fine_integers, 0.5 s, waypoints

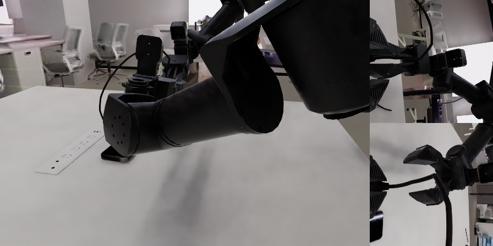R 454 18 144, -3 93 -36, 100 3 -1, 15. L 438 60 190, 9 -99 -10, -99 -8 -14, 46. Camera 242 768 362, 19 -91 -37, -98 -21 0
45357,1756,14439,-14554,-14814,-9831,1514,43834,5987,18977,12854,-13506,13235,4586

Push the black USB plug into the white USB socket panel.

49785,347,13783,-17563,-12636,-11477,0,42776,13361,19268,15226,-13270,12737,8258
